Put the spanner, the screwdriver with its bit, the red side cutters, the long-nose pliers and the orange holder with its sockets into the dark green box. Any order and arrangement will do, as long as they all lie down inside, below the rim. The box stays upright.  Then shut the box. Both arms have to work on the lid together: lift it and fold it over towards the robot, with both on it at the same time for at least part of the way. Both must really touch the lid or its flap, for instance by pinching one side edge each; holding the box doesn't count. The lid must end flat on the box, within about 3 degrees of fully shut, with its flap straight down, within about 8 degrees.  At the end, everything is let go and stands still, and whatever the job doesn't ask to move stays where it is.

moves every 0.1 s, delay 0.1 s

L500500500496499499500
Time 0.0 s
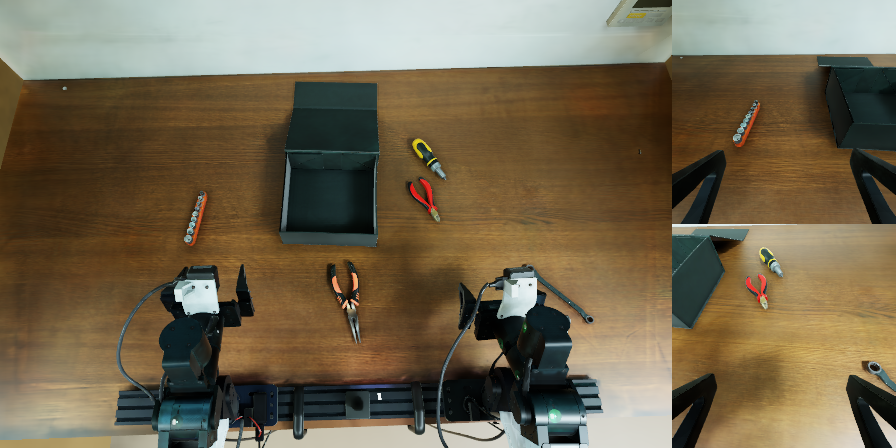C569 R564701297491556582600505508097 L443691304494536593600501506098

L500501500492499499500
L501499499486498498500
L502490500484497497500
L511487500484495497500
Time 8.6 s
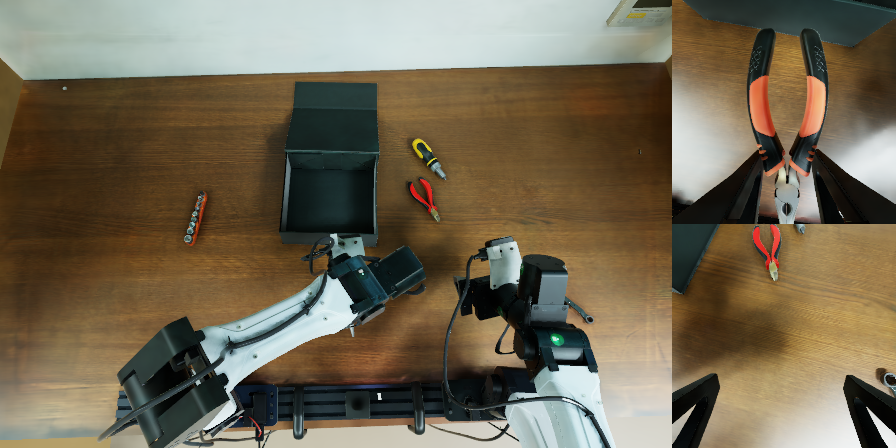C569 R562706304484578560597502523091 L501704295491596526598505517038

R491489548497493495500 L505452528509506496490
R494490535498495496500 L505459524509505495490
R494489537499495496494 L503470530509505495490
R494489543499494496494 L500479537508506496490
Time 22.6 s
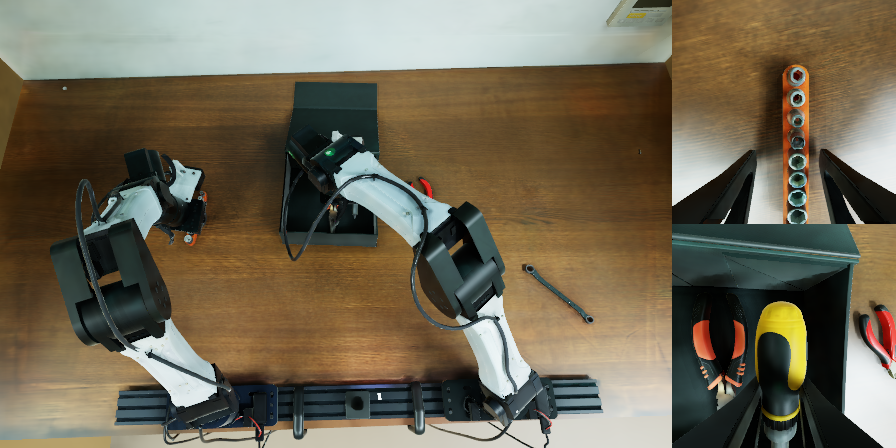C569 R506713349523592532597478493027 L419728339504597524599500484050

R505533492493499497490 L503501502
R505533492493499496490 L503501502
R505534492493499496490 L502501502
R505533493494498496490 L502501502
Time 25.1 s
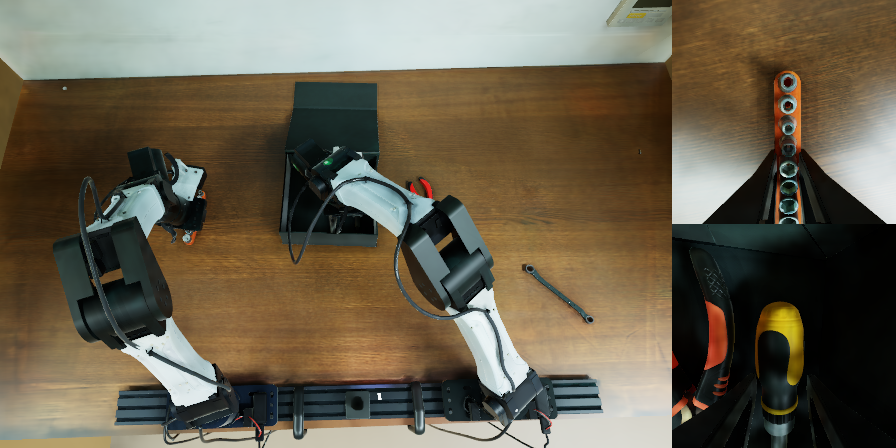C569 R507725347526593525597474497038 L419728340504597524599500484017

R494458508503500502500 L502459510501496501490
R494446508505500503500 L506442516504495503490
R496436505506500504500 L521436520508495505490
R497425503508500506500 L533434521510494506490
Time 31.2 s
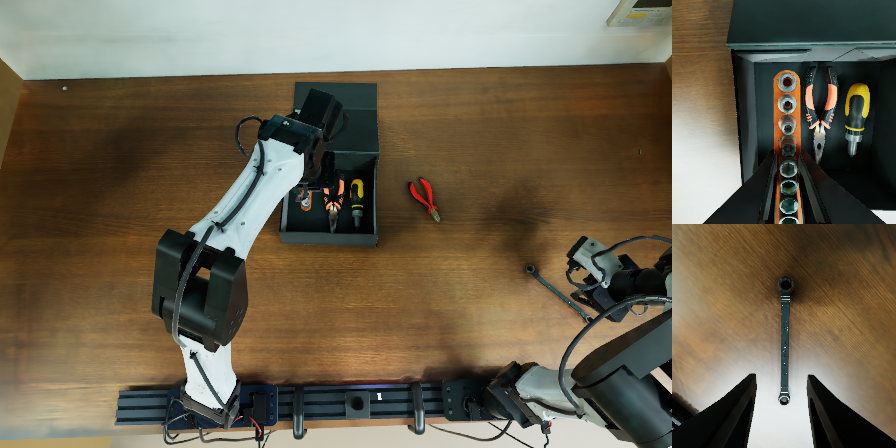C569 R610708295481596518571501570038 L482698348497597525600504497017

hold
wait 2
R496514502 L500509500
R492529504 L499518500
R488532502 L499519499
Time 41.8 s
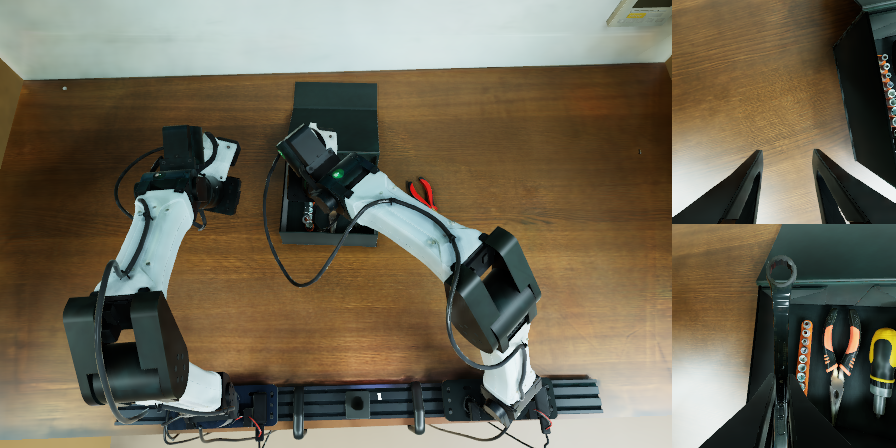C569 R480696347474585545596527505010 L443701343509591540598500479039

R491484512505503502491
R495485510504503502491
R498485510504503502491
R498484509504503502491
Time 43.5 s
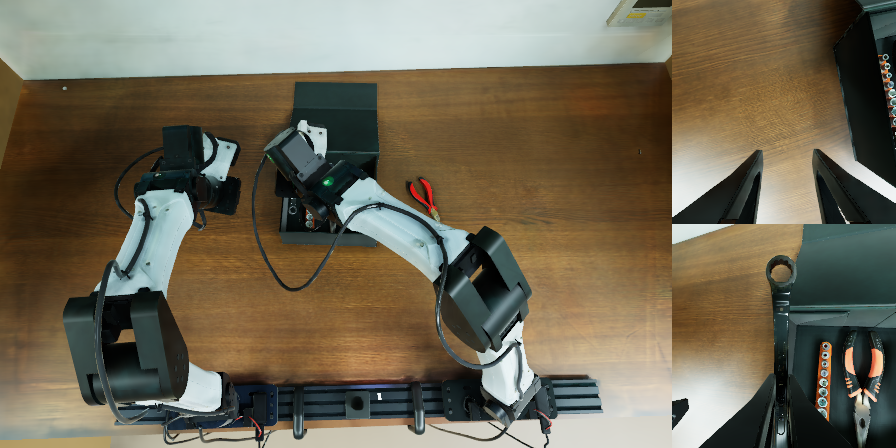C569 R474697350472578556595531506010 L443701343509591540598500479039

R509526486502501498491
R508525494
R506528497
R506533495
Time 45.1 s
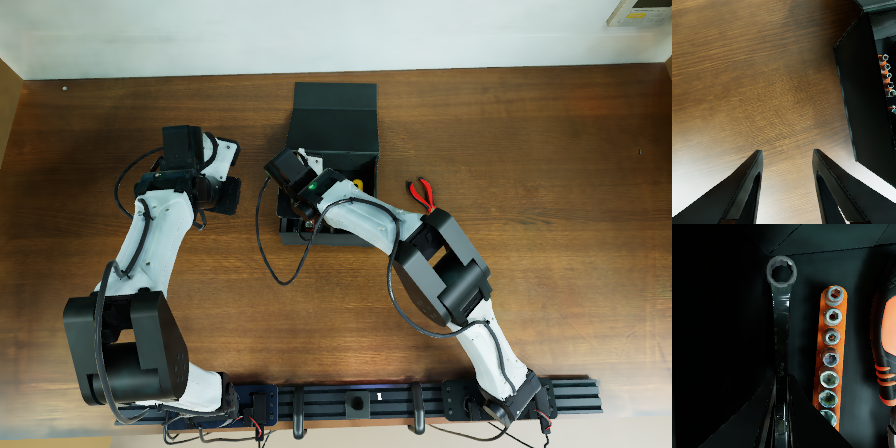C569 R473723346475591533596527498010 L443701343509591540598500479039

R499506500494500503491
R499503499496500503491
R500502499497500503491
R501503499497500502491
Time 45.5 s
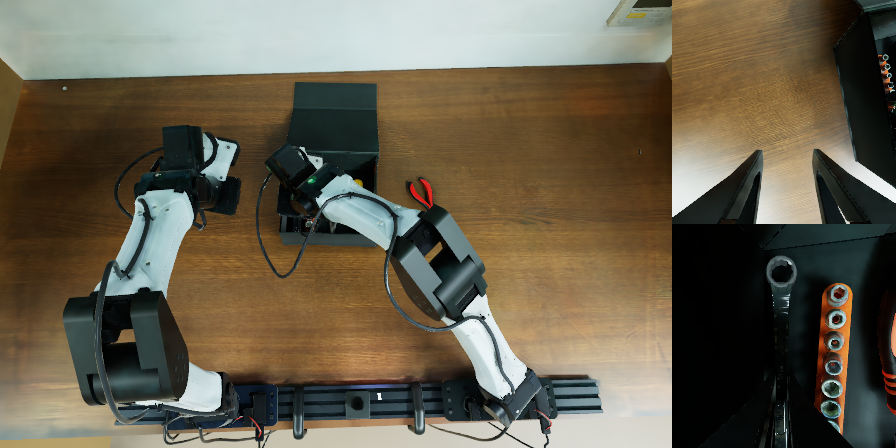C569 R473724346474592529596528497010 L443701343509591540598500479039

R501503499497500502491
R501503500
R501503499
R501502499
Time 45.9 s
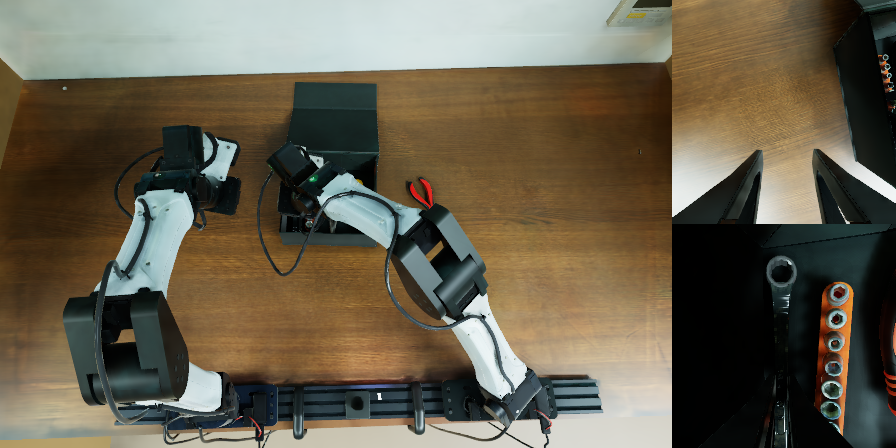C569 R473724346473592527595529496010 L443701343509591540598500479039

hold
hold
hold
R501501500500500499514
R501501500500500499513
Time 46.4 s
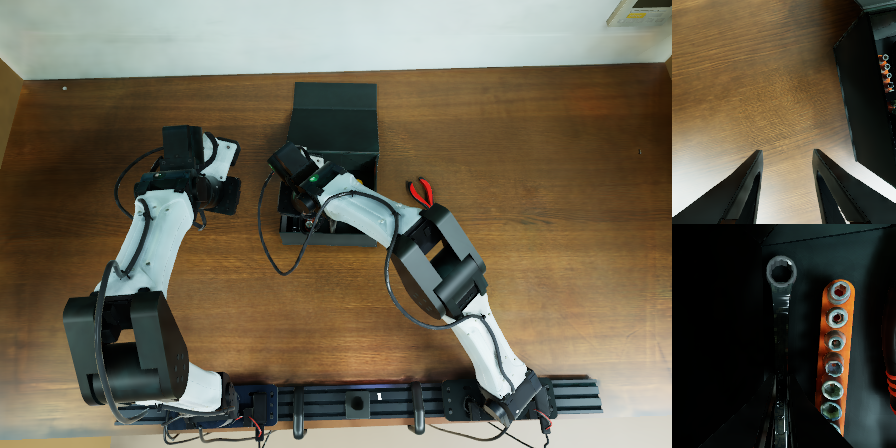C569 R473724346472592526595530496011 L443701343509591540598500479039

R501501500500500499510
hold
hold
hold
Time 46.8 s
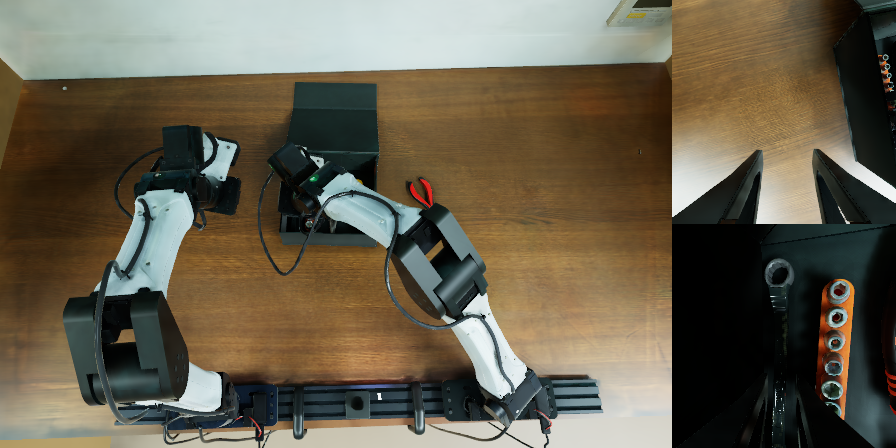C569 R473725346472592526595530496021 L443701343509591540598500479039

R500489503
R498477506
R499456508
R501441508503500502500
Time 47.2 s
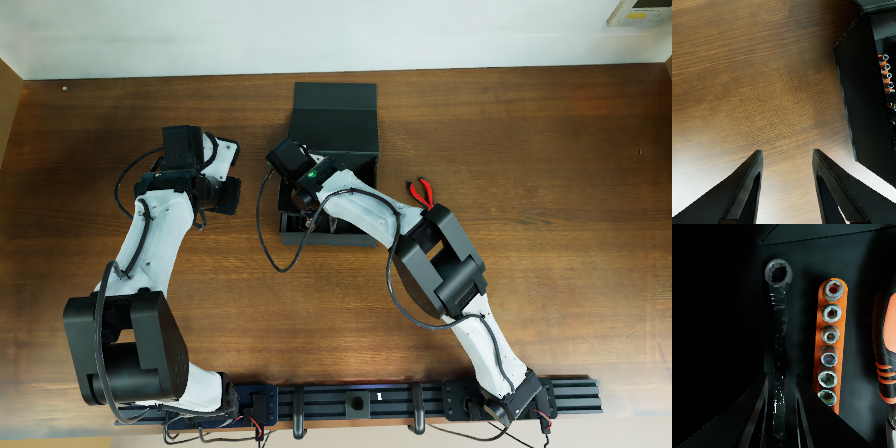C569 R473721346474594524596527495021 L443701343509591540598500479039

R512433505503499502500
R520422504505497502500
R528429504507494503507
R531441505509491503507
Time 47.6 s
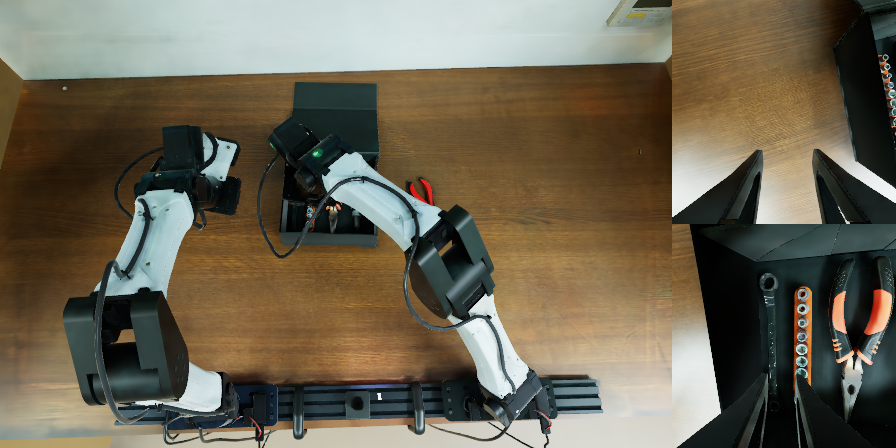C569 R479708346479595521597523493023 L443701343509591540598500479039

R538461499506489500500
R532481493503490497500
R533492490501489496506
R537494488501488495506
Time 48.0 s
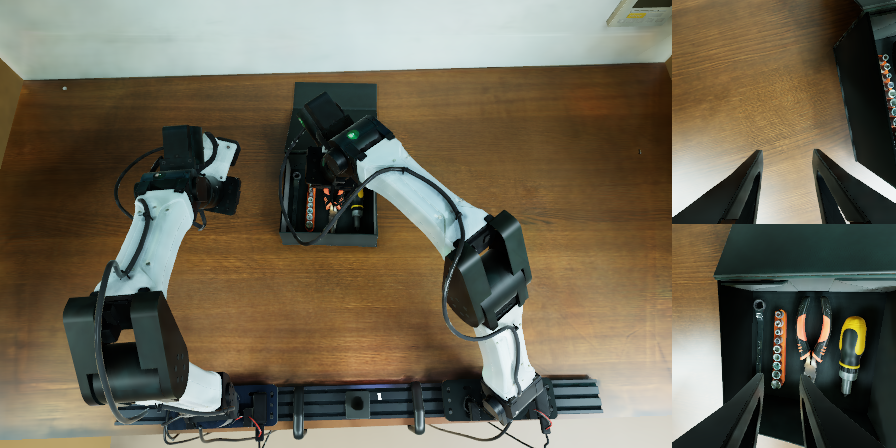C569 R490697349478594526597523500029 L443701343509591540598500479039

R542490489502487496500
R534486492504489498500
R533485493504489498506
R535488493504488497506
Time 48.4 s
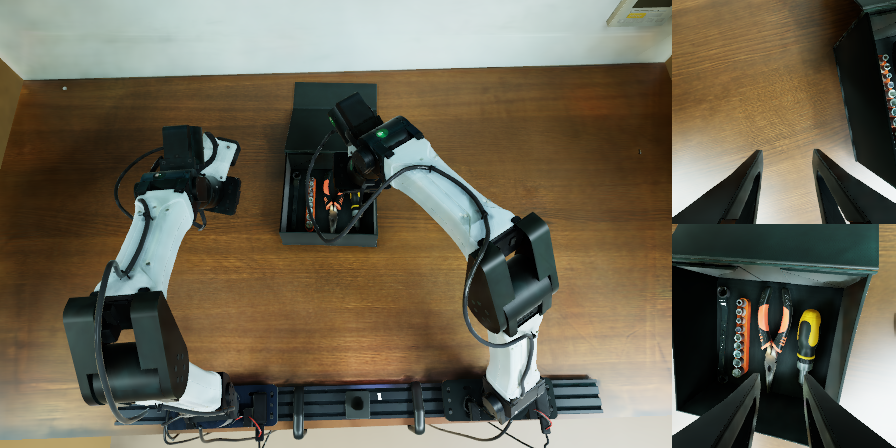C569 R503698347482596523598517507034 L443701343509591540598500479039

R539490493504487496500
R531490494503489497500
R530491494504488497507
R534494492503487497507
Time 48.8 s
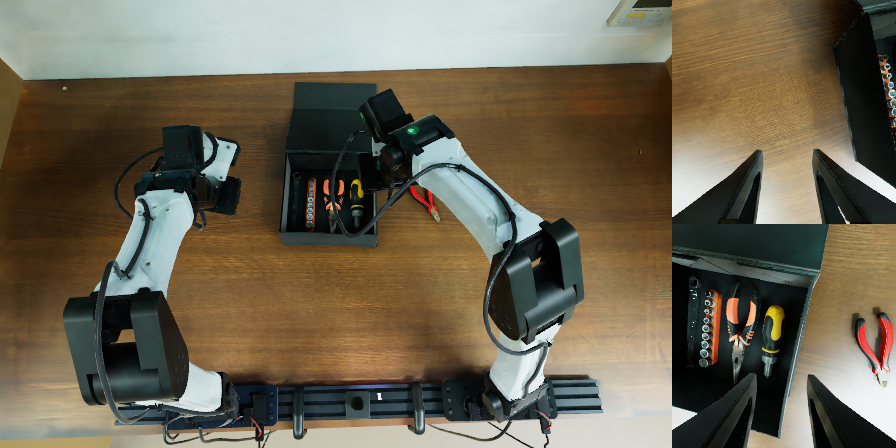C569 R515697347484596523598513515040 L443701343509591540598500479039

R540495491503487496500
R530493494503489497500
R527498494504489497505
R530505493504488497505
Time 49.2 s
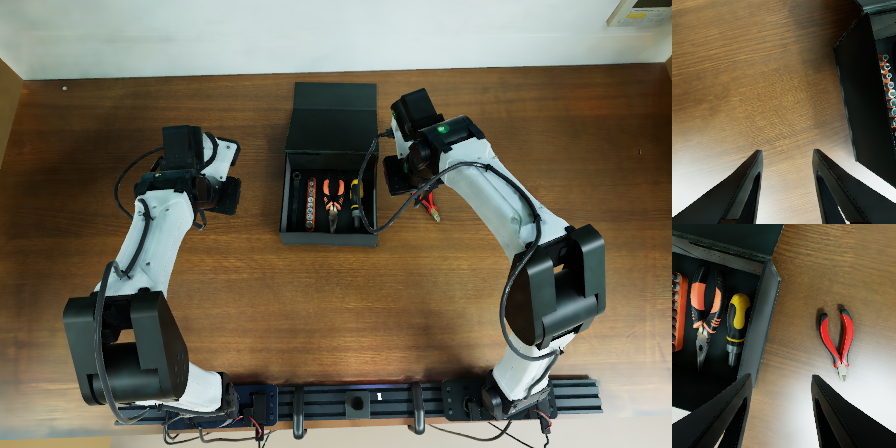C569 R527698346487597522597508522046 L443701343509591540598500479039

R534509491503488496500
R529505493503490497500
R521504494503490498505
R516504494504490498505
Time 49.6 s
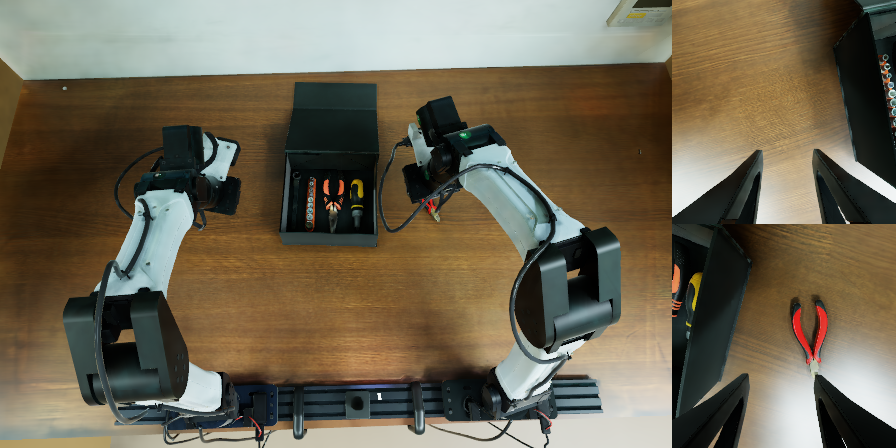C569 R537703345489597521596504529050 L443701343509591540598500479039

R516505494503492498500
R514504493502493499500
R512501494503494499500
R509500494503494499500
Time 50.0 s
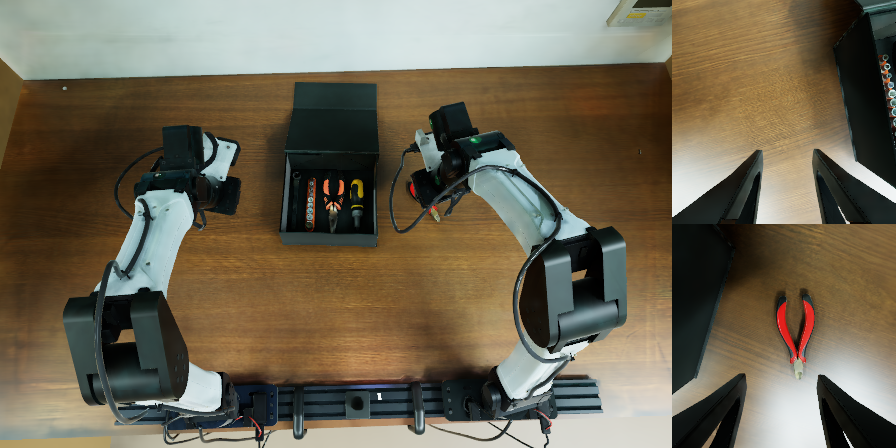C569 R542706345491597521594502534053 L443701343509591540598500479039

R507499494503495500500
R507498495503495500500
R507498495503496500500
R507498495503496500500
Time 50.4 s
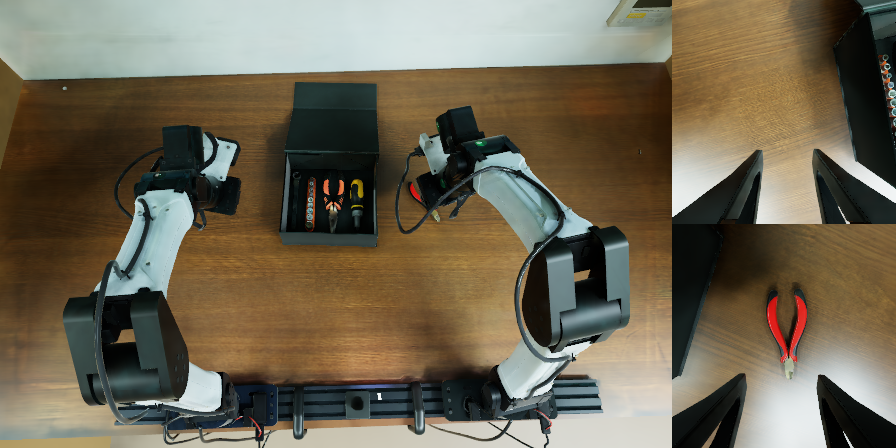C569 R545709345491597521593501536053 L443701343509591540598500479039

R504497494502496500500
R502495495502497500500
R500494495503497500500
R500494495503498501500
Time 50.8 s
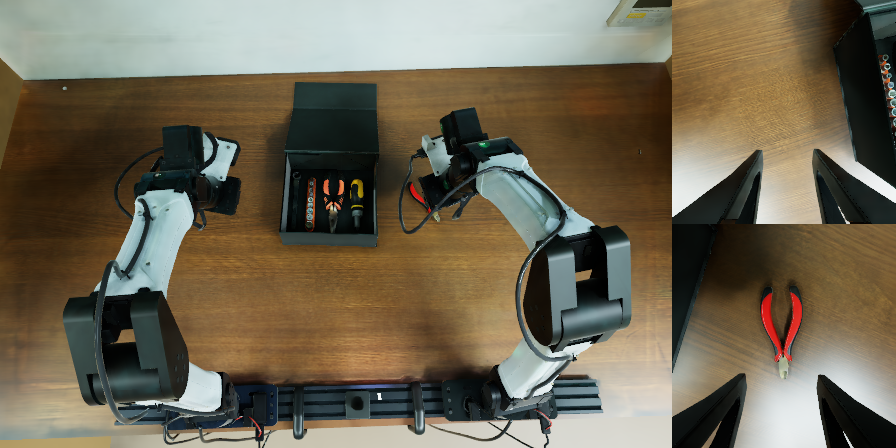C569 R547709344491597521593500538053 L443701343509591540598500479039

R500494495502498501500
R500493495502498501500
R500494496
R499497497
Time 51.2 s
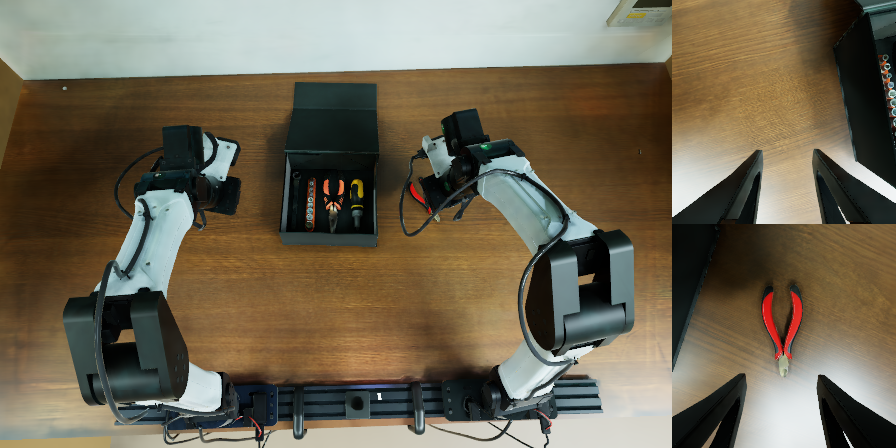C569 R547708344491597522592499539053 L443701343509591540598500479039

hold
hold
hold
hold
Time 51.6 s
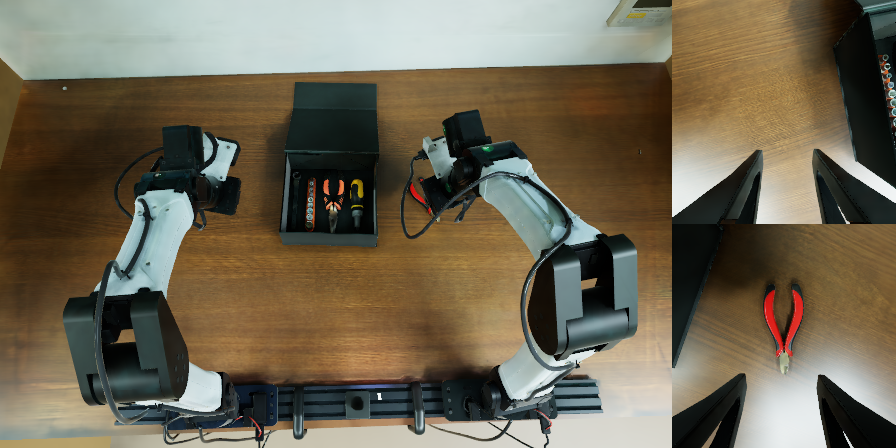C569 R547708343491597523592500540053 L443701343509591540598500479039

hold
hold
R499515503500499500500
R499527505500498500500
R500530502498498499500
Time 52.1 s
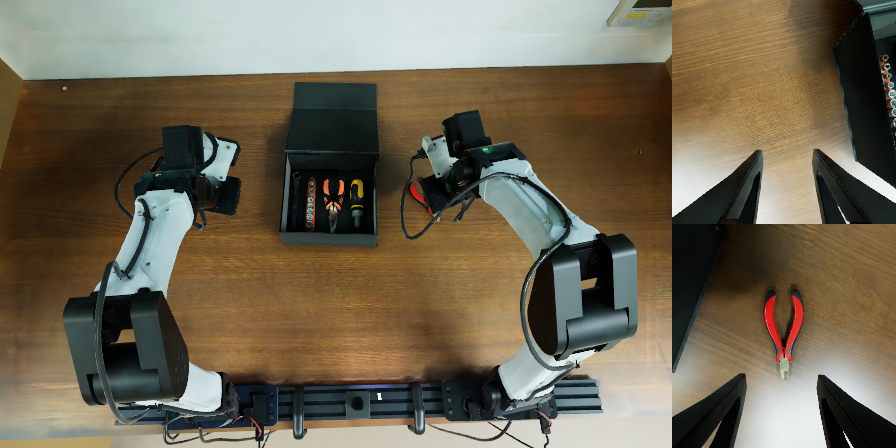C569 R546708345489596526592499540053 L443701343509591540598500479039

R501536497495498499500
R501536496495499499500
R501534496496499499500
R501531495496500499500
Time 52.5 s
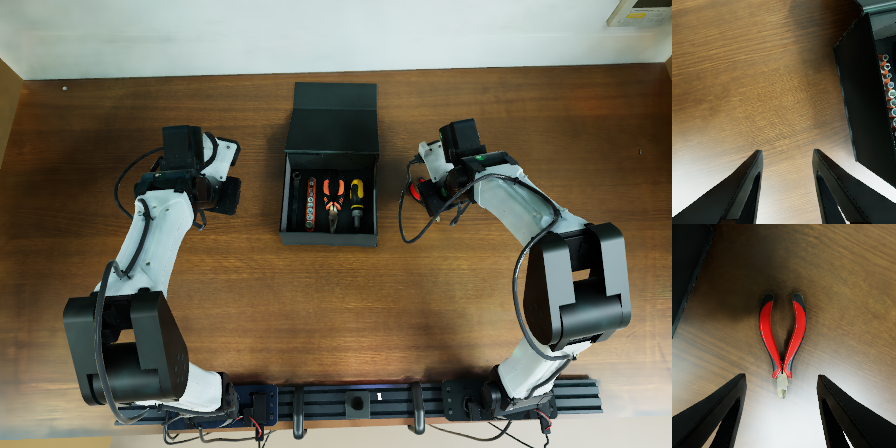C569 R546716346489596527591499541053 L443701343509591540598500479039

R501527495496500499500
R501524495495500499500
R501519496495500499500
R501519497496500499500
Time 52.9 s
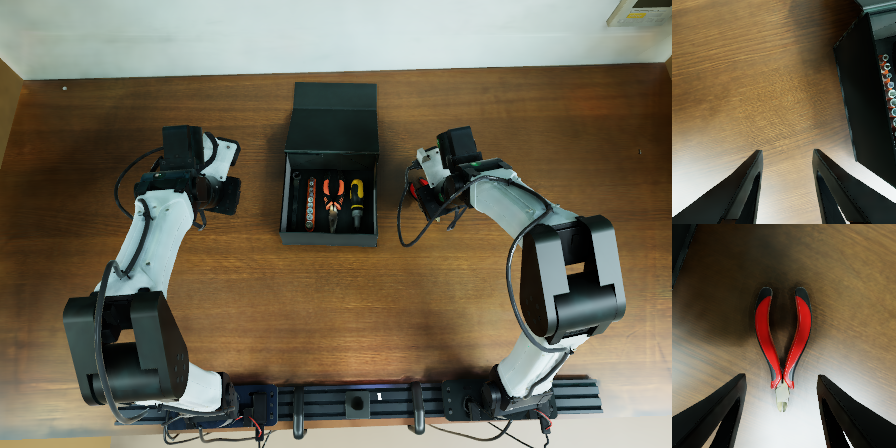C569 R546721346489596526591499542053 L443701343509591540598500479039

R500519499497500499500
R500520499496500499500
R501522498495500499500
R501518498496500499500
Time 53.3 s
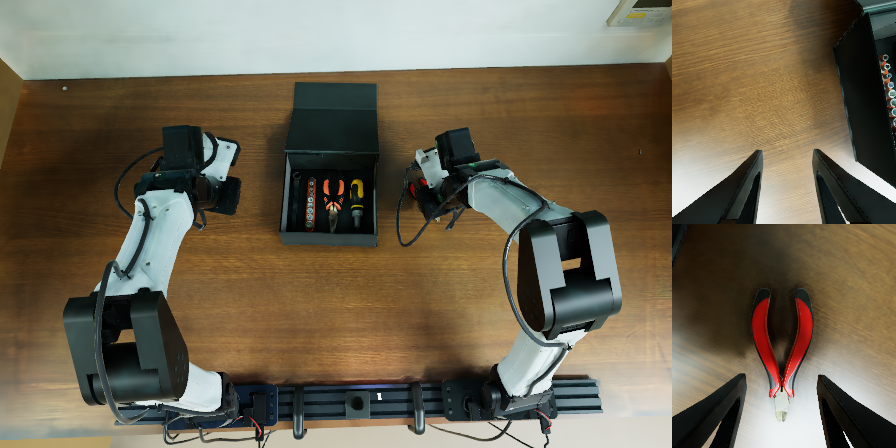C569 R546723346489596526591499542053 L443701343509591540598500479039

R500514498497500499500
R500511498
R501511497497500499500
R501511497497500499500
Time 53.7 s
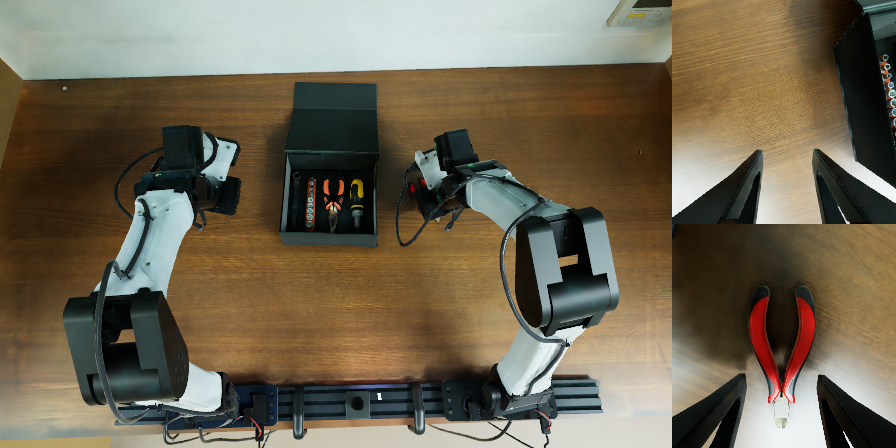C569 R546724346489596525591499542053 L443701343509591540598500479039

R501511497497500499500
R501510498
R500506499
R500502500
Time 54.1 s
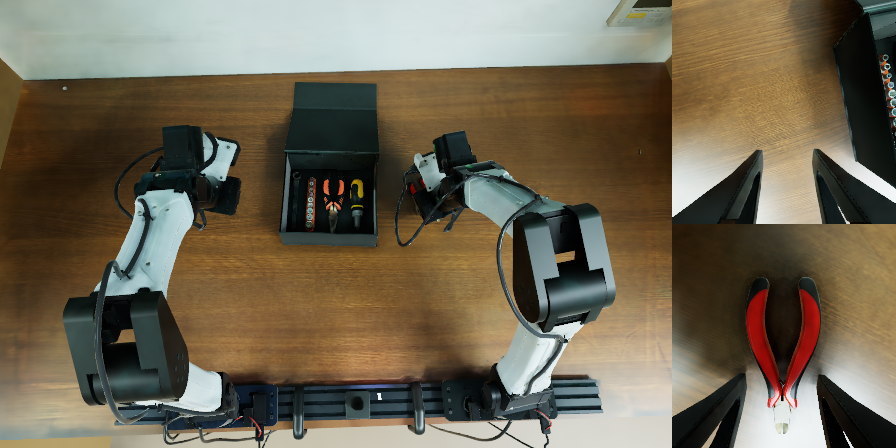C569 R546727345489597523591500542053 L443701343509591540598500479039

hold
hold
R500500501500500500460
R500500501500500500460
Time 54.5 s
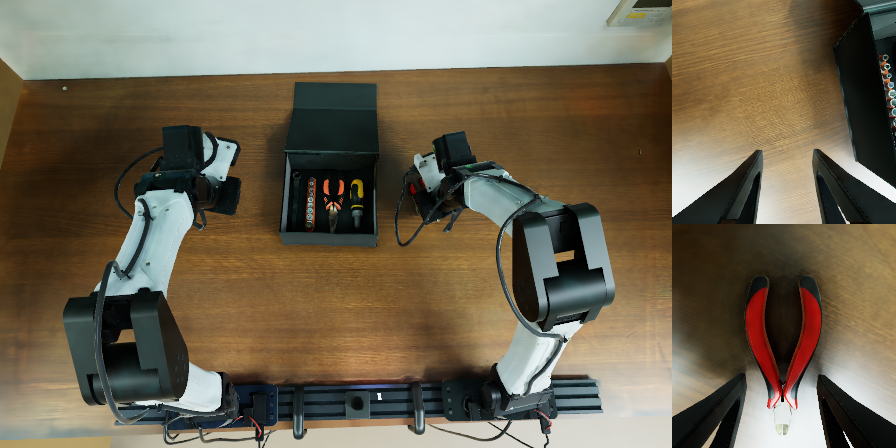C569 R546727345489597523591500542043 L443701343509591540598500479039

R500500501500500500468
R500501500500500500479
R499501500500500500479
R499501500500500500479
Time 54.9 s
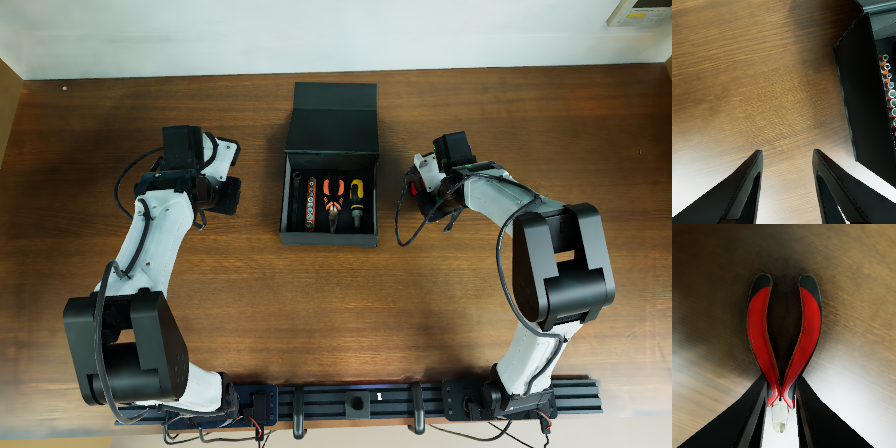C569 R546727346490597523591500542021 L443701343509591540598500479039

R499489504500502500490
R498477507500505500490
R496455510501509500490
R493436516504513500490
R479425516507515500490
R465419514510516501490
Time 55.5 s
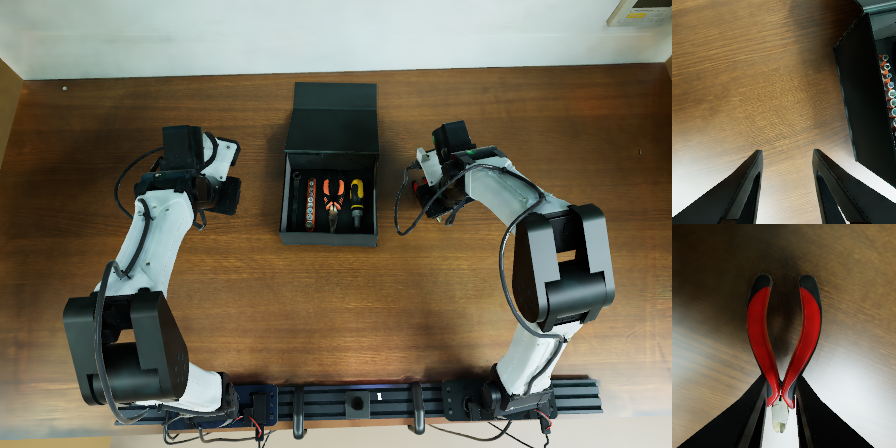C569 R546720344493599515594502535021 L443701343509591540598500479040

R471437513511513501490
R472451510510512501490
R473460505507512500490
R467460504506513500490
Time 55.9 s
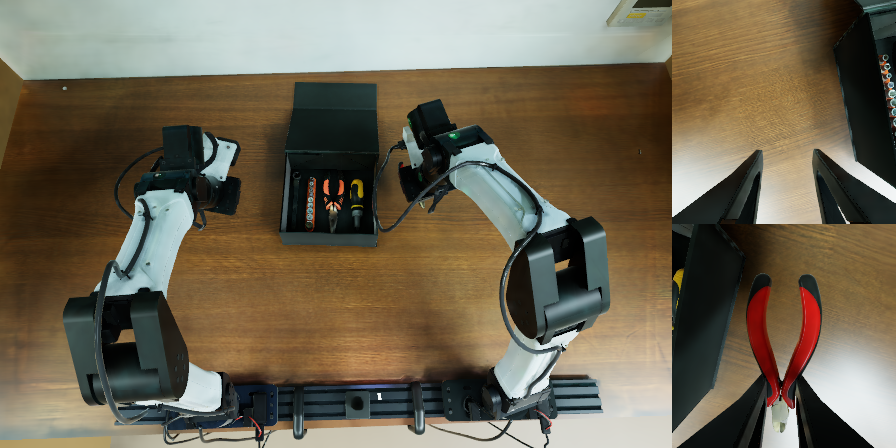C569 R535706345494598519596501527021 L443701343509591540598500479040

R473466506507510501490
R472476506506511501490
R470484503504512499490
R461485502503512499490
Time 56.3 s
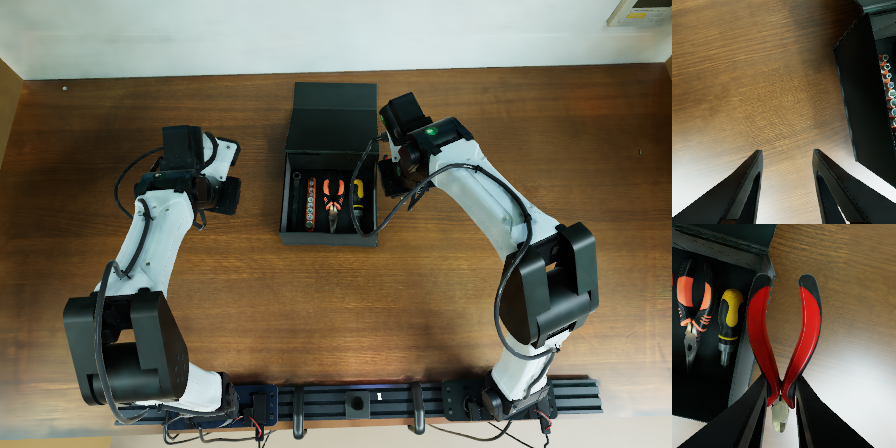C569 R525699345495597522598500520021 L443701343509591540598500479040

R470486502504510500490
R472488504505511500490
R469489505505512500490
R464490507505513499490
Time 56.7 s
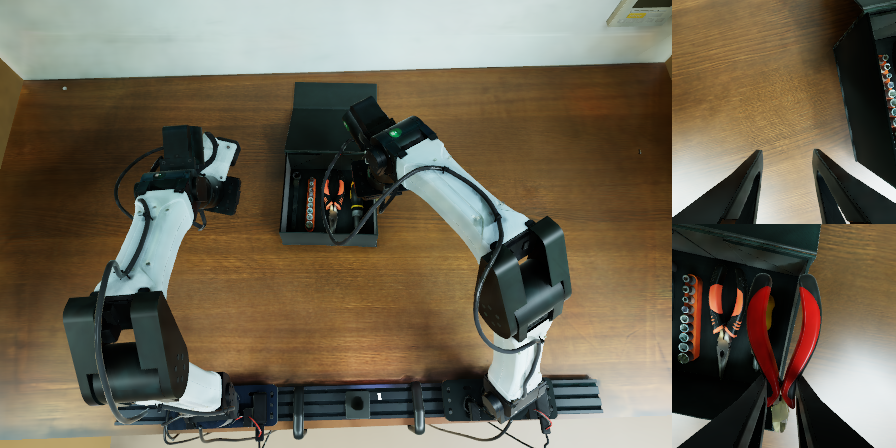C569 R513699344497598522599500513021 L443701343509591540598500479040

R470490504504510500490
R475490505504510500490
R480487506505510500490
R480488506505509500490
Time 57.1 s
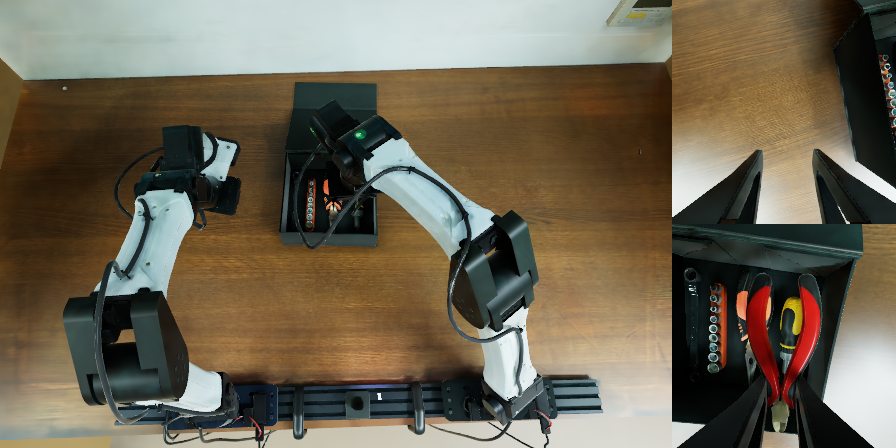C569 R503700344500598521600499506021 L443701343509591540598500479040

R482489504505507500490
R485489504505506500490
R489488504504506500490
R491488504504505500490
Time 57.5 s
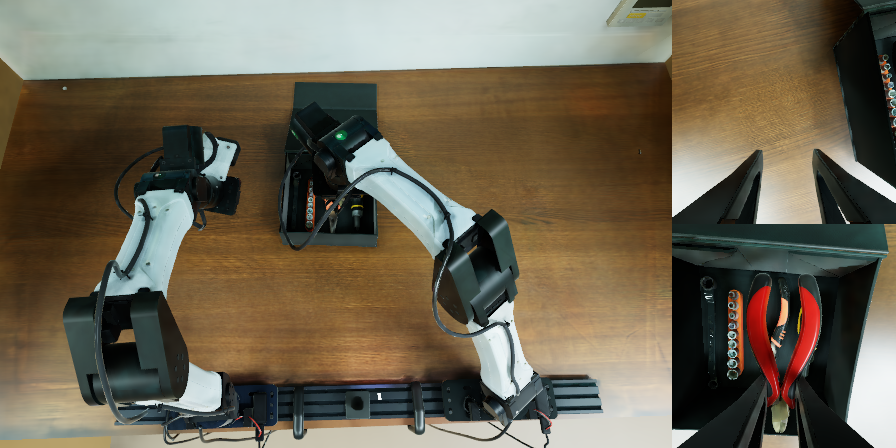C569 R497700344501598522600499501021 L443701343509591540598500479040

R490488505505505500490
R490489504505504499490
R490489503504504499490
R493489503504503500490
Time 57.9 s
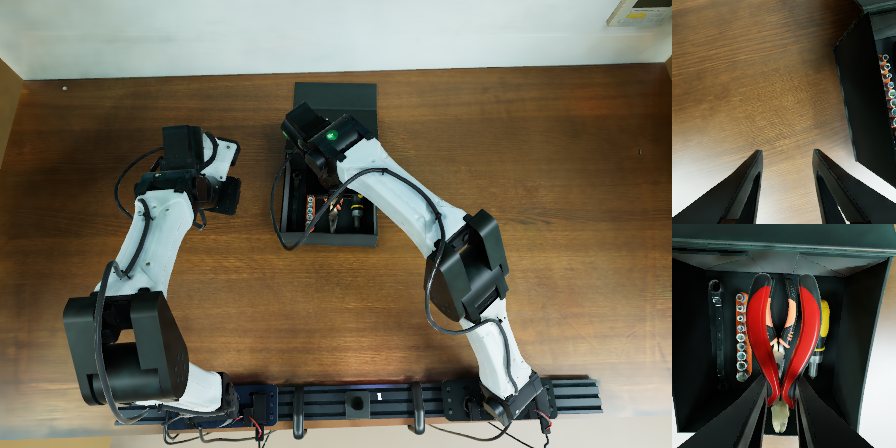C569 R494700344501598522600499499021 L443701343509591540598500479040

R496488504504503500490
R499488505505503500490
R499488505505502500490
R499488504504502500490
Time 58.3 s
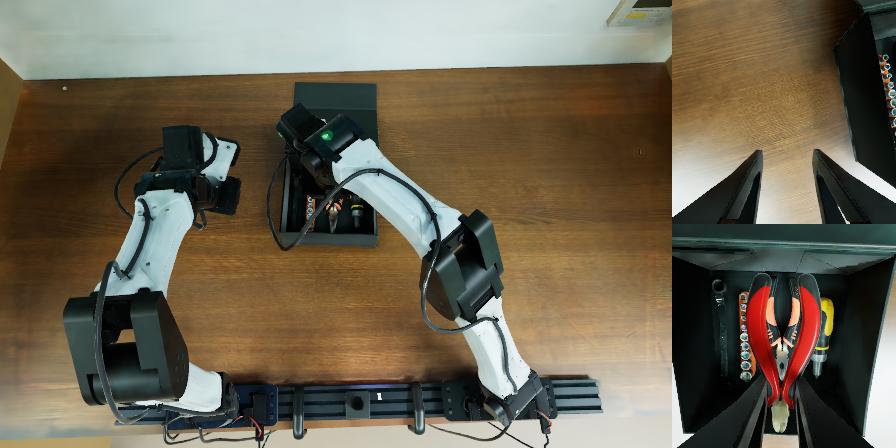C569 R493700344502598522600499498021 L443701343509591540598500479040

R499489504504502500490
R498489504504502500490
R499492502
R500494500
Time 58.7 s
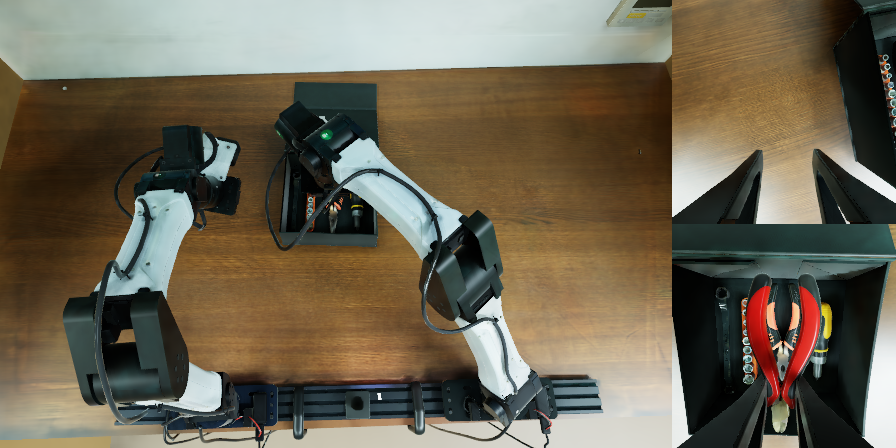C569 R493699345502597525600499496021 L443701343509591540598500479040

R501497500
R501498500
R501498499
R500498499
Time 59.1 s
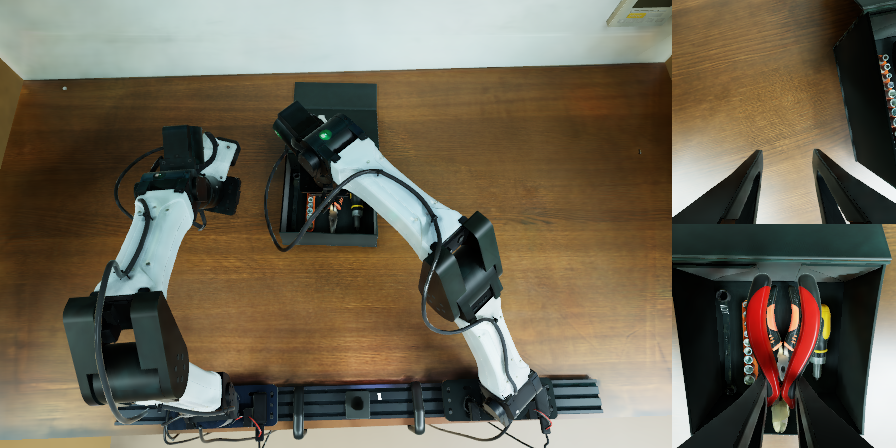C569 R493698346503597525600498495021 L443701343509591540598500479040

R500498500
R500498500
R500498500
R500498500
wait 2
R500498500
R500507500500499500490
R500515500500498500490
R501530499
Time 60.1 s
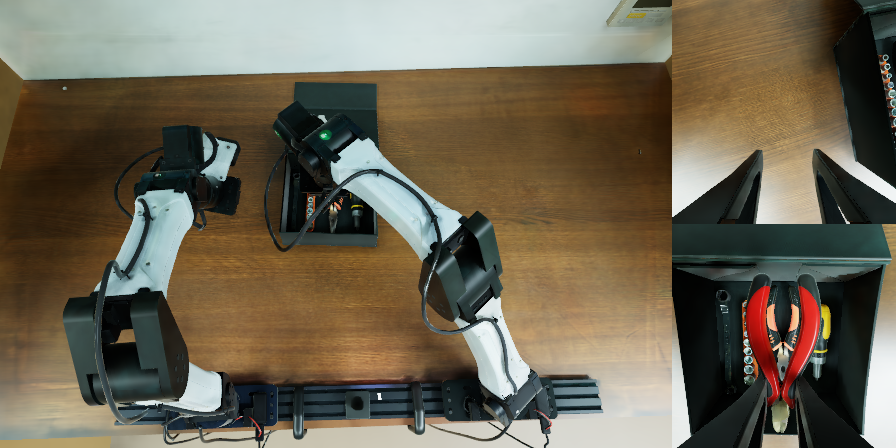C569 R493699346502597526600499495021 L443701343509591540598500479040

R504539496498498499490
R505533495498498499490
R505528495498498499490
R504524496
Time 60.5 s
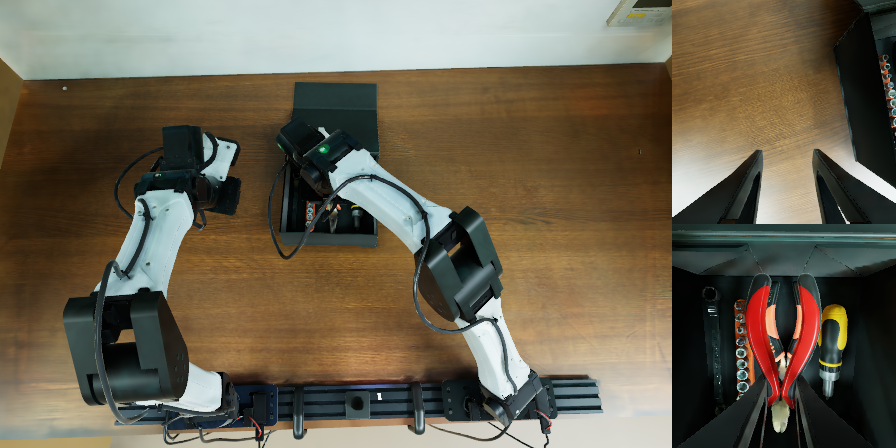C569 R492709346502596526600499496021 L443701343509591540598500479040

R504523496
R504522496498498498490
R504519496498498498490
R504519496498498498490
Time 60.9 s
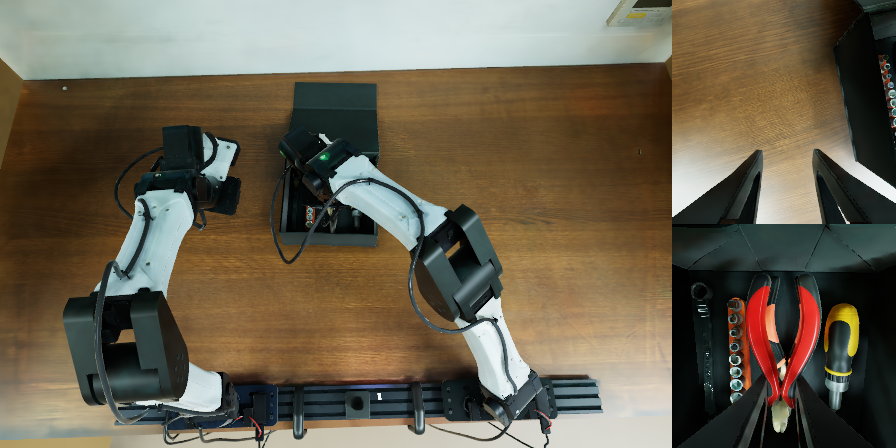C569 R492714346501596527600500496021 L443701343509591540598500479040

R505521495497498498490
R505522495497498498490
R505522495497498498490
R506523494497498497490
